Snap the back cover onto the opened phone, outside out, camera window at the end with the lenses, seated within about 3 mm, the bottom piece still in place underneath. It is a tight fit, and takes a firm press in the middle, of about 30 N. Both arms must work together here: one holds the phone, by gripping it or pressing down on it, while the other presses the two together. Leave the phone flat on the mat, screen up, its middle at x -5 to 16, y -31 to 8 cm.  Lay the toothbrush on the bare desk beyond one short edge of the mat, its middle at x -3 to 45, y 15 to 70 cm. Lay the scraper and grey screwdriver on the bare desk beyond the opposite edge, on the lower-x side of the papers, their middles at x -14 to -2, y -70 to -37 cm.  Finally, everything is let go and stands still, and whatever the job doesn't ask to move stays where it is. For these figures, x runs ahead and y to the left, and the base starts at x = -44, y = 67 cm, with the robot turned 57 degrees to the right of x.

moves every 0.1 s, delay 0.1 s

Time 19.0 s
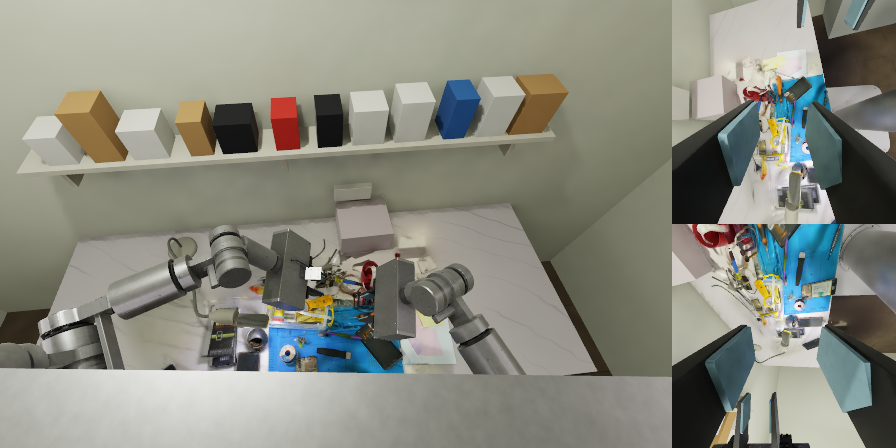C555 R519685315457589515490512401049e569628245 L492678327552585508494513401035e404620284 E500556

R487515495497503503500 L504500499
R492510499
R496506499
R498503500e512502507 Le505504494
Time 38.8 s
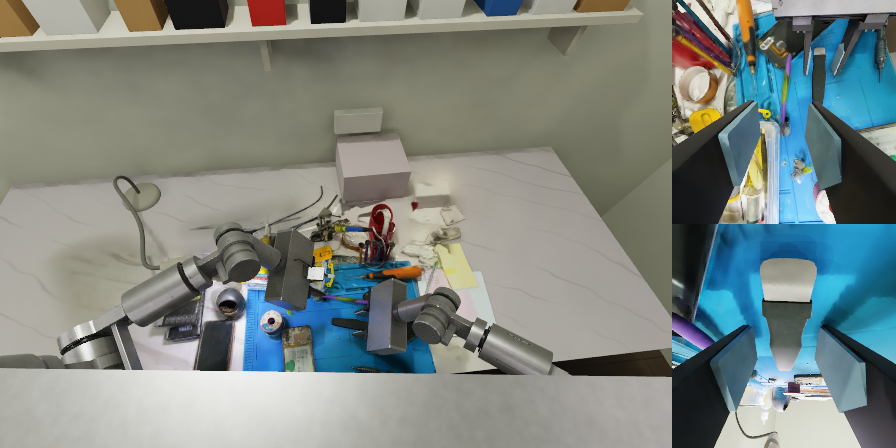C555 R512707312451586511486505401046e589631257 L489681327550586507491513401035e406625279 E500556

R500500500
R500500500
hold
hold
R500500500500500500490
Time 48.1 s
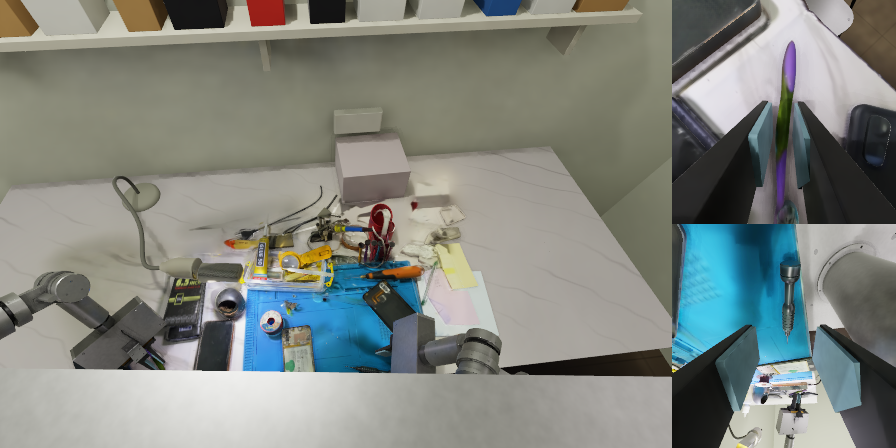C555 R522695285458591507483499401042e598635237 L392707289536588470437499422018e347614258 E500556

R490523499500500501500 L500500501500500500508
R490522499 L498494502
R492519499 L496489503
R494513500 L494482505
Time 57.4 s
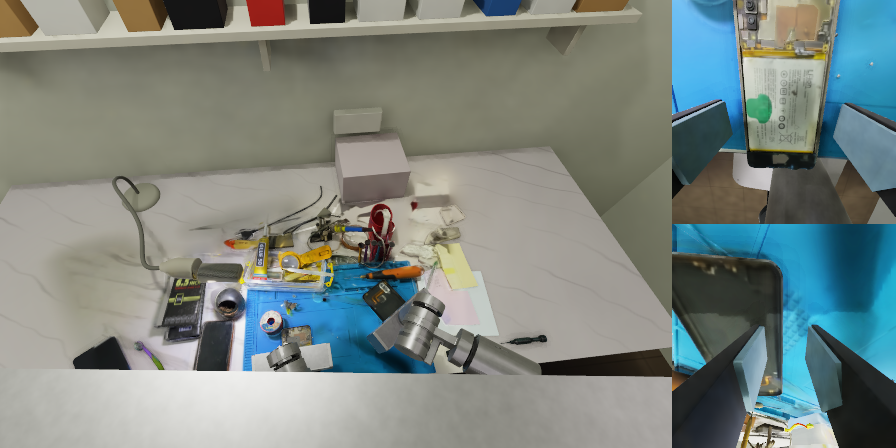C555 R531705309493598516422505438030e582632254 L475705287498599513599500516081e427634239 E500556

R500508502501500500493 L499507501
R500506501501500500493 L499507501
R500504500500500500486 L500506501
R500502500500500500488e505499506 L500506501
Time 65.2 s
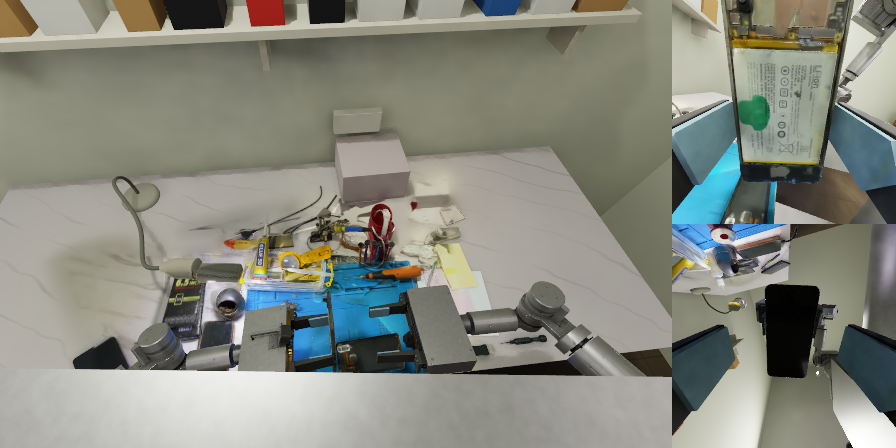C555 R514652291400500493507478403082e612632243 L495651289598487513509473404071e386637235 E500556

R481474503495504518500
R481484500498502510500
R482493499499500503500
R487496499
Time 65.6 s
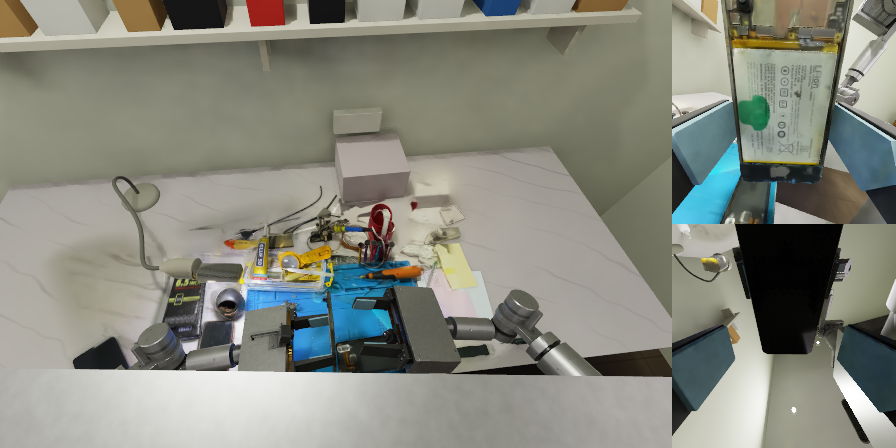C555 R506643292403477497509474404082e601635242 L495651289598487513509473404071e386637235 E500556

R491497499
R496499500
hold
hold
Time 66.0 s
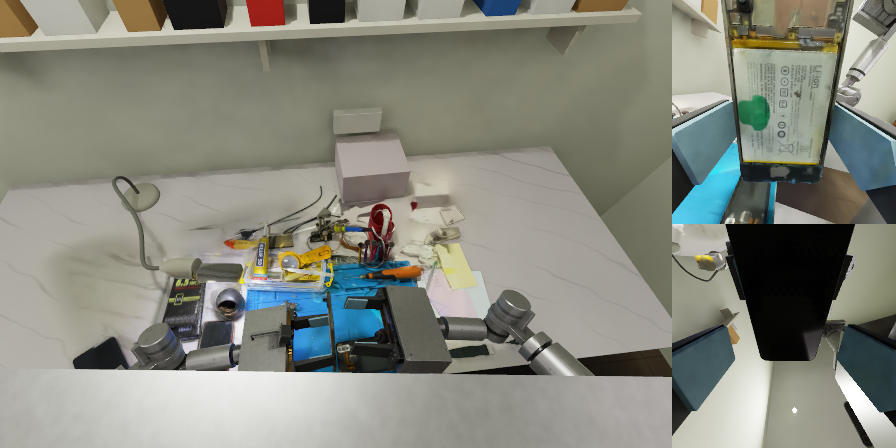C555 R503642292403477498509474404082e599635242 L495651289598487513509473404071e386637235 E500556

hold
R499500499
R498501498
R495501497501499500500
R492501497502499500500
R491500497
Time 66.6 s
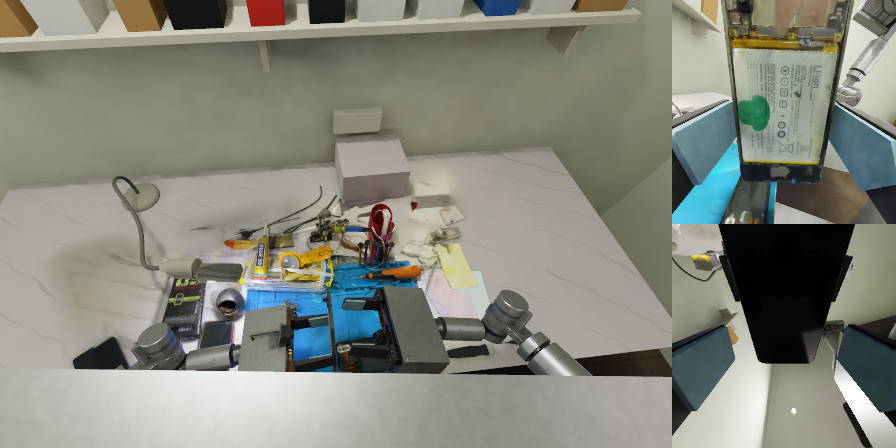C555 R501642291403477496510475404082e598635242 L495651289598487513509473404071e386637235 E500556

R491499498
R491499499
R491498499
R492498499
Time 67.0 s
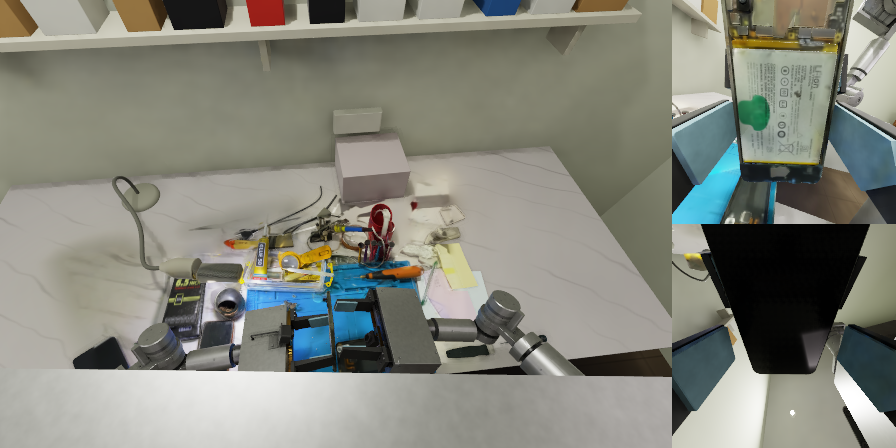C555 R498642291403477496510476403082e596635243 L495651289598487513509473404071e386637235 E500556

R493499499
R496499499500500501491
R498500500500500501491
R499500500500500500489
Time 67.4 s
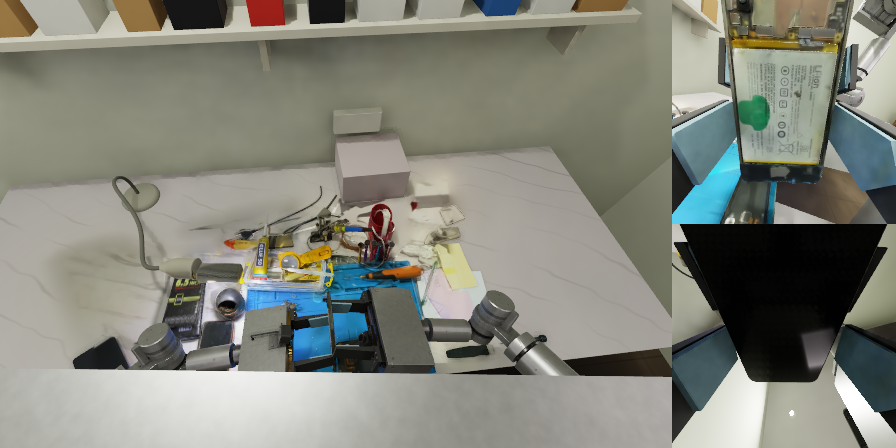C555 R495641291403476496510476403077e594635243 L495651289598487512509474404071e386637235 E500556

R500500500500500500491
R500500500500500500491
R499500500500500500491
R500500500500500500491
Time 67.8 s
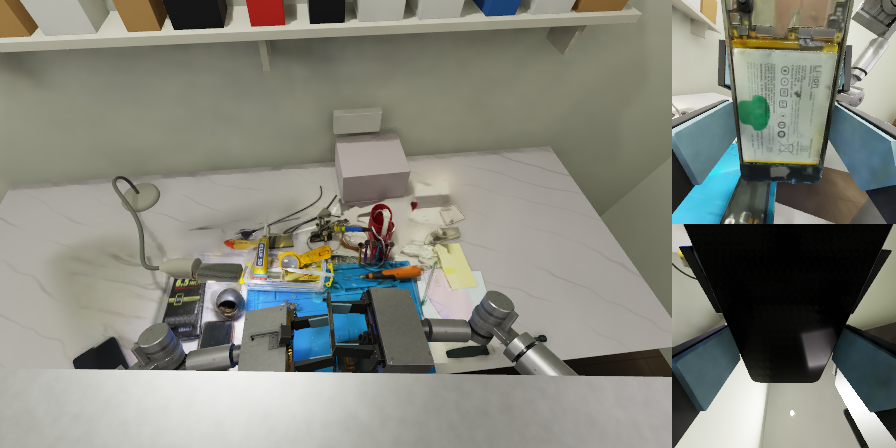C555 R495642291403476496510476403074e594635243 L495651288598487512508474404071e386637235 E500556

hold
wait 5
L500501500500500500514
hold
L500500500500500500496
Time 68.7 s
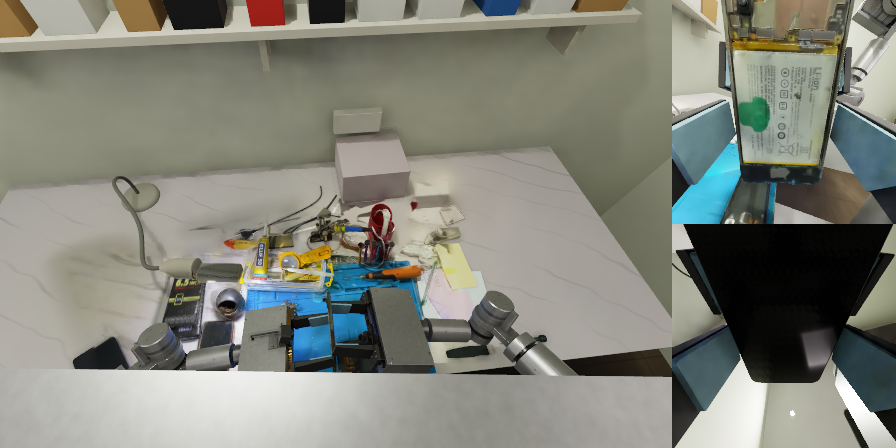C555 R495642291403477496509476403074e594635243 L495650289598487512509474404079e387637235 E500556

L500500500500500500490
hold
hold
hold
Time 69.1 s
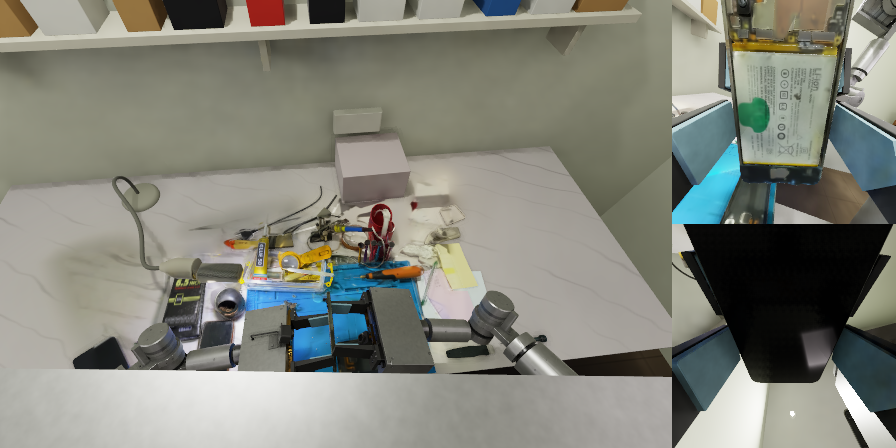C555 R495642291403477496509476403074e594635243 L495650289598487512509474404073e387637235 E500556

hold
L500501499500500500509
L499501499500500500509
L495501499
L491501499
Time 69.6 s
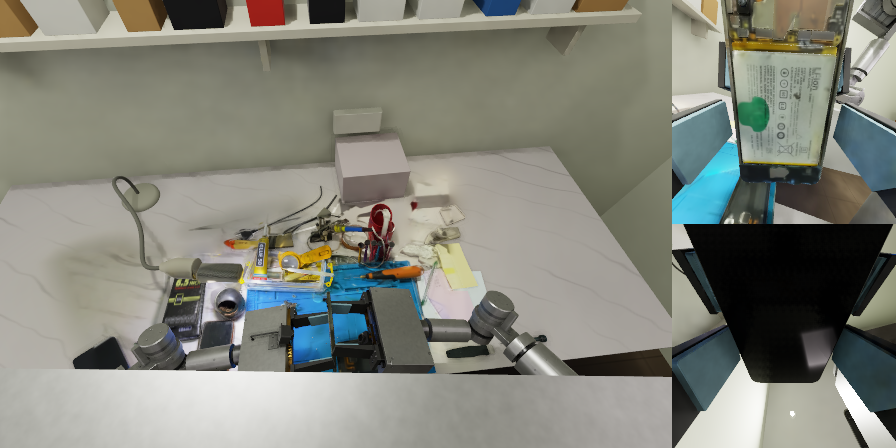C555 R495642291403477496509476403074e594635243 L495651288598487512509473404081e387637235 E500556

R502502500 L484503498
R505503500500500499490 L479505497500500502500
R509508501502499494490 L481510498501502506500
R512513501503498490490 L485514499502503509500
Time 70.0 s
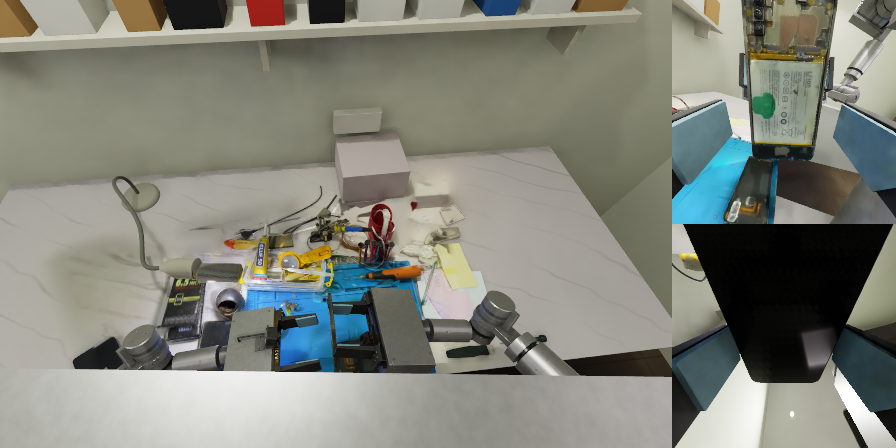C555 R496643291402478496510476403074e596635243 L488652288599489512509474404081e381635234 E500556

R513521501505497483490 L492519501503504514500
R513527502507497477490 L498522502504506517500
R513530502508496474490 L500522503505507519500
R512531502508496472490 L501523504506506520500e485492531
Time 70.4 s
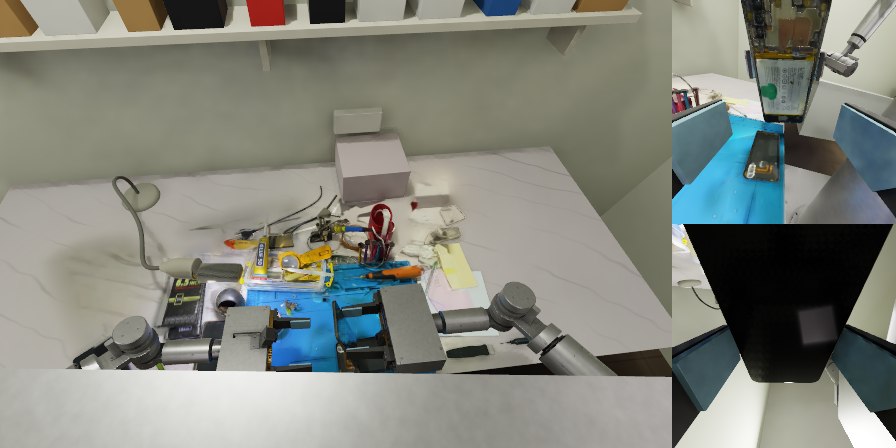C555 R502652291401507491507480402074e606633246 L485661288599510505507480402081e373633241 E500556

R512531503509496471490 L502523503506507520500e492493529
R512531502509495471490 L503523503505507520500
R511531503509495472490 L502523505505507520500
R510532503508495472490 L502523504505507519500
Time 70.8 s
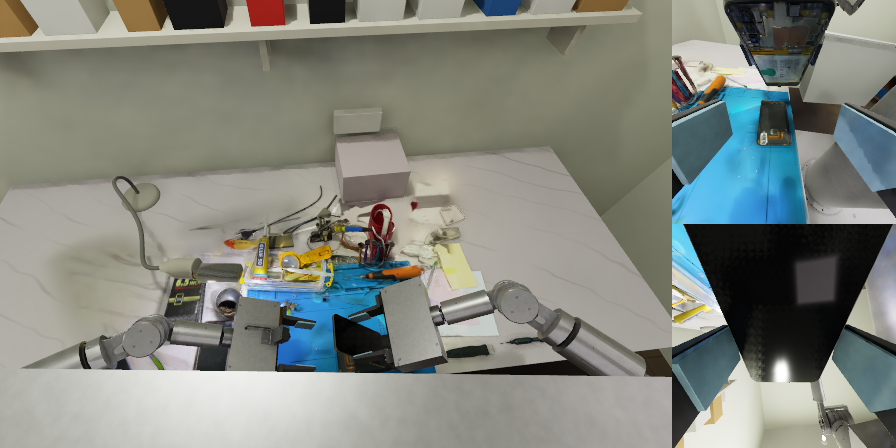C555 R507667292415551488507488401074e612628256 L486672290591541497502489401081e371630253 E500556

R509533502508496472490 L502523505506506519500e529511502
R506531501508496473490 L503521504505506518500e536512499
R504531501508495473490 L504516504503504514500
R504531502508495474490 L503513503502503511500
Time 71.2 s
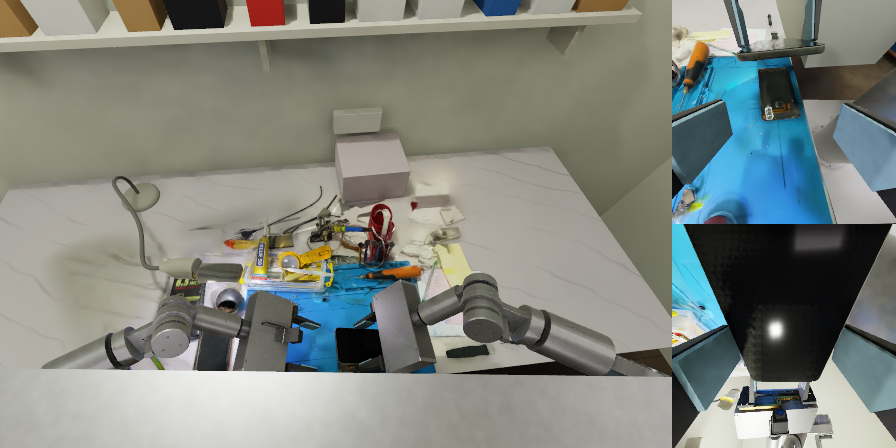C555 R511681292445583490510495401074e604626265 L487681292576564493494497400081e381633257 E500556

R503529501507496479490e463500506 L502508501502502507500
R502527500505497483490e467501500 L501503501501501503500e516506490
R500524500503499490490 Le515507486
R499523500502499496490
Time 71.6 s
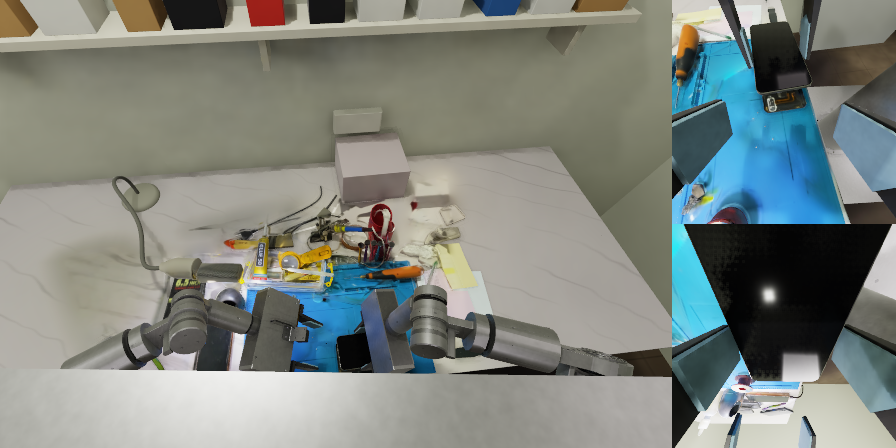C555 R513693293472596496514500401074e590626269 L487684293570571493491499400081e387634257 E500556

R500520500
R501517500
R500512500 Le507503492
R500508499 Le509504490
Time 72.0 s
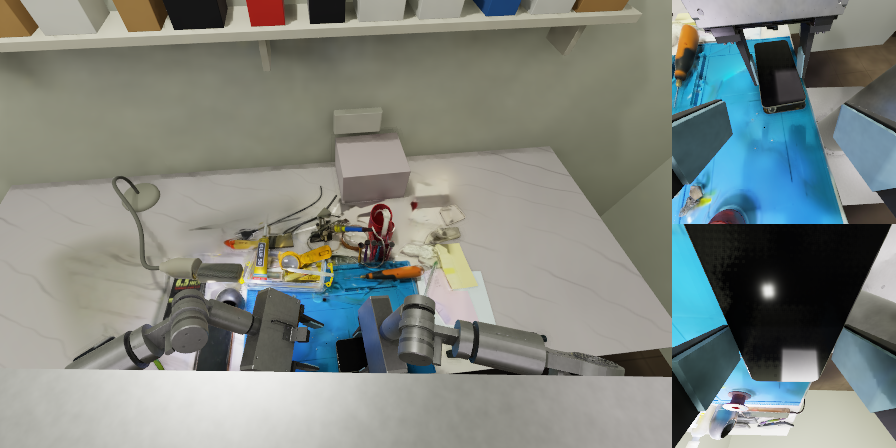C555 R513701293475597497514500401074e588626267 L487684293570571493491499400081e389635256 E500556

R500504500
hold
hold
hold
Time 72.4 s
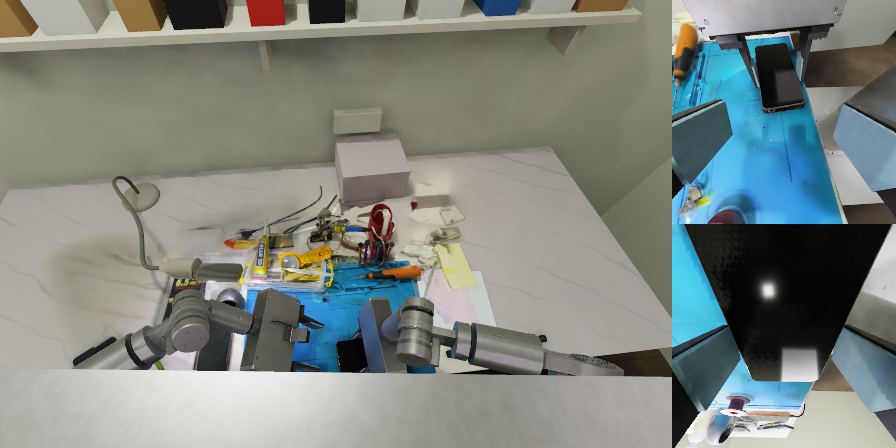C555 R513703293475597497514500401074e587627267 L487684292570571493491499400081e390636254 E500556

R500501500 L501502499500500500460
R500502500 L503503499500500500460
R500504500 L506505500500500500460
R501506499500501500490 L508508500500500500460
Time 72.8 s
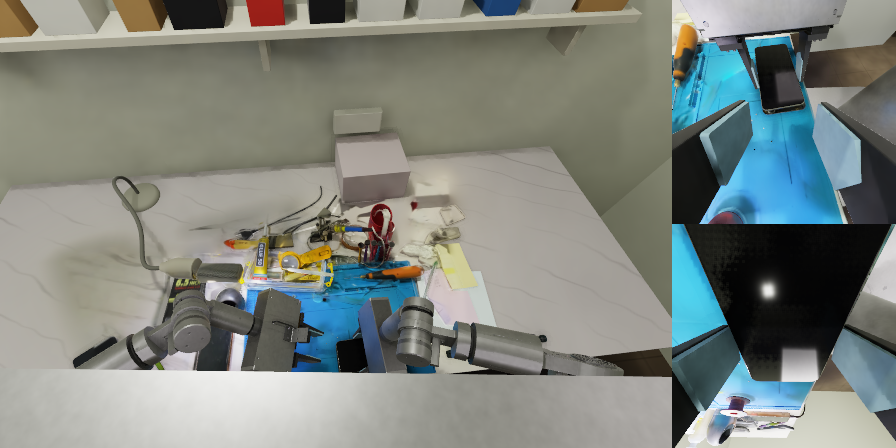C555 R513703293475597497514500401074e587627267 L488684292570571493492499400042e392636253 E500556

R501506499499501500504 L510510499500500500463
R500506499 L511510499500501500481e515503495
R499504500500501500514 L510510499e516502495
R500502500500501500505 L510509500
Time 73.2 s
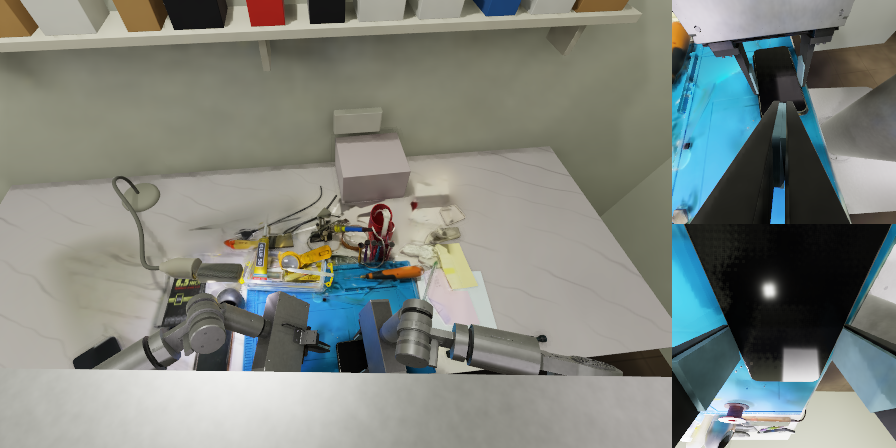C555 R513706293475597496513500401076e587627266 L492688292570571493491499400000e396636253 E500556

R500501500500500500505 L511509499
L511510499
R500497501 L510510499
R501494502 L510510499
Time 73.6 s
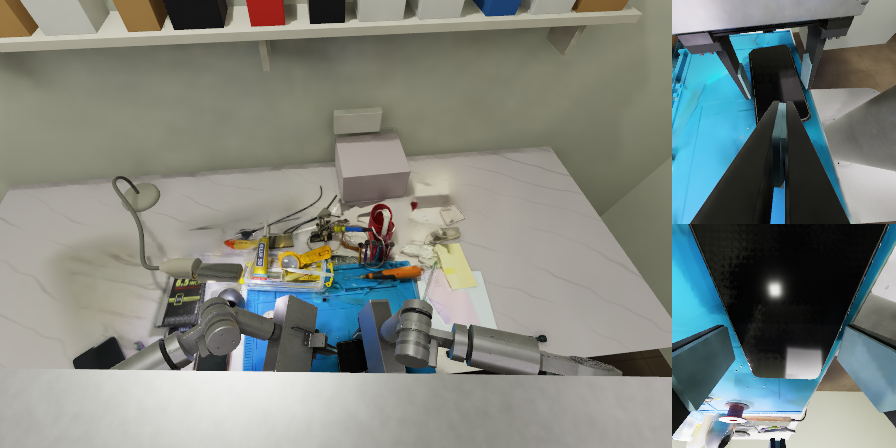C555 R513706293475597497513500401082e587627266 L496693292570571493491499400000e401637252 E500556

R501492502500500501500 L511510499
R502492501500500502500 L511509499
R503495500500500504460 L510509499
R504497500499500506460 L509509499
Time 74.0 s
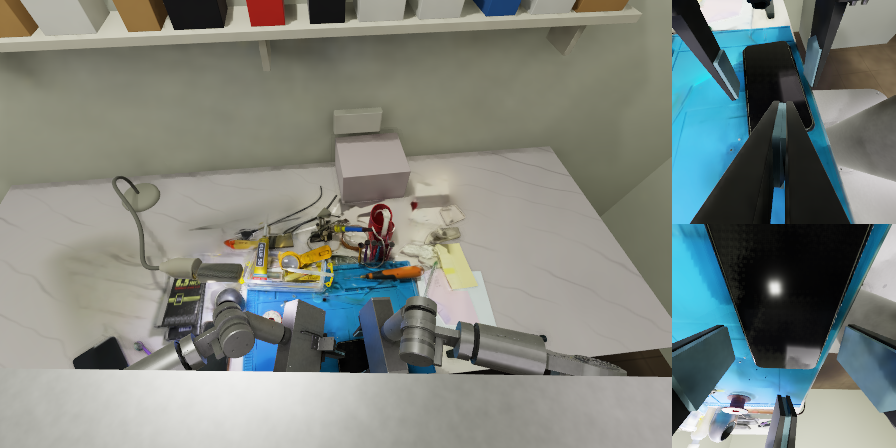C555 R513702293472596497513500401075e589627266 L501697291570571493491498400000e405636252 E500556

R506499500499500506460 L509509499
R506501500499500506460 L509508499
R504503499499500504463 L508507499
R503504500499500503481 L507507499
